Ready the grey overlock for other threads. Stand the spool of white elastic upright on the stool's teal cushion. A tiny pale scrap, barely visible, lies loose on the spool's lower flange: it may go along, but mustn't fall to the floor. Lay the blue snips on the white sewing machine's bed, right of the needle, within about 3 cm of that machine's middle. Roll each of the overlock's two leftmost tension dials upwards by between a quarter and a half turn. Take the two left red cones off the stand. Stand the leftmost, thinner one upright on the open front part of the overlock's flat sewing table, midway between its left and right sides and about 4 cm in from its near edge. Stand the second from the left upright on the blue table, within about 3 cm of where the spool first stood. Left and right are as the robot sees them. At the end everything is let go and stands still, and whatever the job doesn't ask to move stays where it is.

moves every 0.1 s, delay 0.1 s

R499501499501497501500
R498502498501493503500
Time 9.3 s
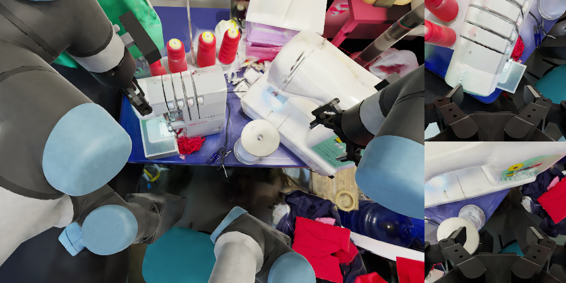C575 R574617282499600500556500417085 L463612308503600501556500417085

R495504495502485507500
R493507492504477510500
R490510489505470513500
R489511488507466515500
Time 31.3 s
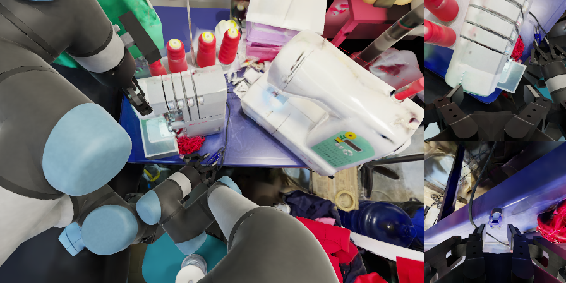C575 R507687283554564554430500571031 L463612308503600501556500417085

R503507502
R502504501
R501502501
hold
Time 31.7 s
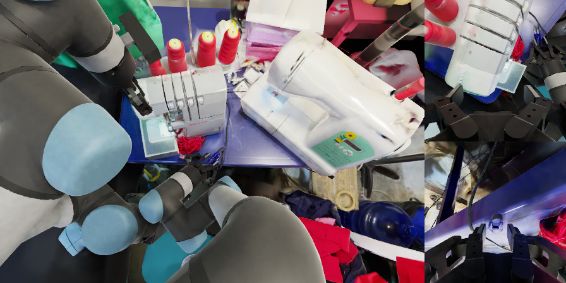C575 R507688283554564554430500571031 L463612308503600501556500417085

hold
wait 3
R500500500500500500469
R500500500500500500469
R500500500500500500469
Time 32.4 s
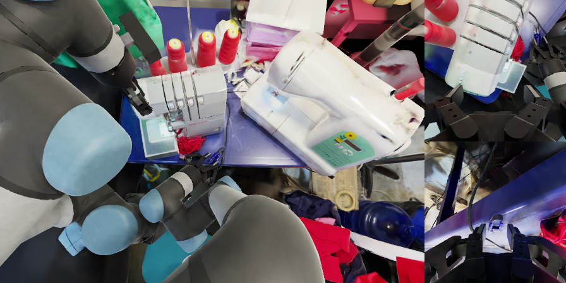C575 R507689283555564554430500571031 L463612308503600501556500417085

hold
R500500500500500500481
R500500500500500500481
R500500500500500500481
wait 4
R500499500
R500498500
R497498500
R494499501
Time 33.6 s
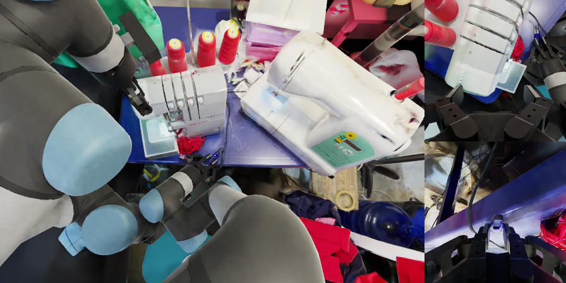C575 R508689283555564554430500571019 L463612308503600501556500417085

R491490501
R488482501
R489470501
R492461501
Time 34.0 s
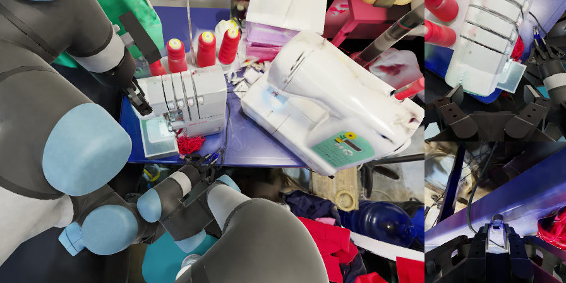C575 R506687283555564553430501571019 L463612308503600501556500417085

R494462501
R496467501
R497476501
R498484501
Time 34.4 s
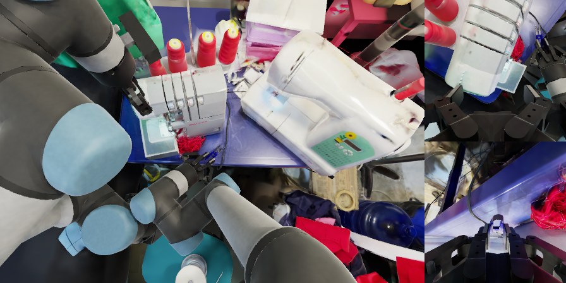C575 R505678283555564553430501571019 L463612308503600501556500417085

R498490501
R498494501
R498496501
R498497501
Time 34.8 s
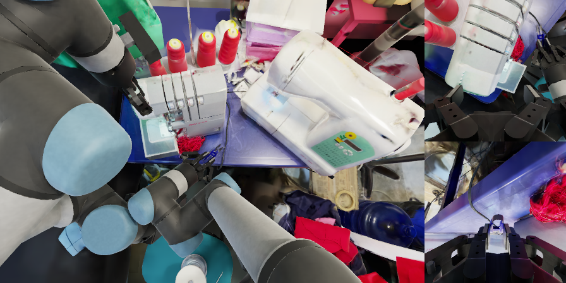C575 R505677283555564553430501571019 L463612308503600501556500417085

R498497501
R498498501
hold
hold
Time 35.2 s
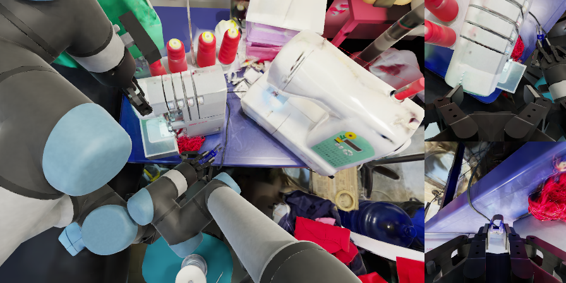C575 R504676283555564554430500571019 L463612308503600501556500417085

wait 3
R508496503
R516492506500502500490
R535481514501504500490
R553472520501506500490
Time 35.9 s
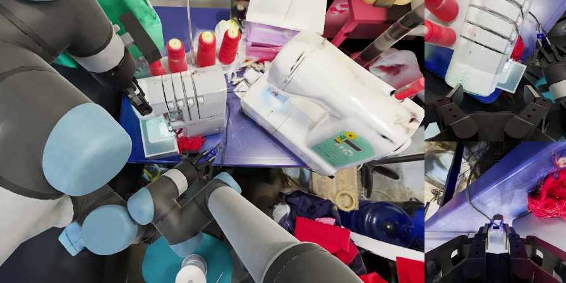C575 R506675284555564554430500571019 L463612308503600501556500417085

R569464525502508500490
R580459528502509500490
R587458529502510500490
R592458528503510500490
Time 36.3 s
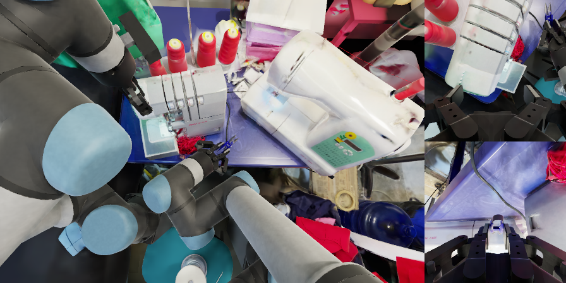C575 R522666292558563551435498576019 L463612308503600501556500417085

R596463527502510499490
R599467526501510499490
R601477524498510499490
R603486522496509500490
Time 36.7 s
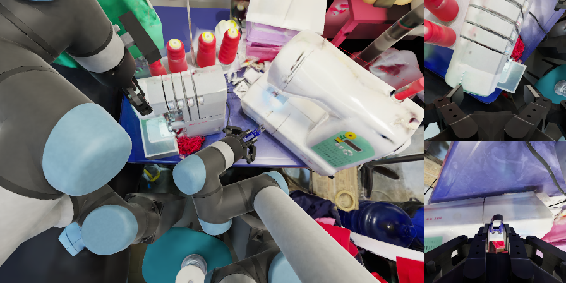C575 R545656299563562547442497581019 L463612308503600501556500417085

R595497524496507500490
R588505526496505501490
R577512528497503501490
R569516530
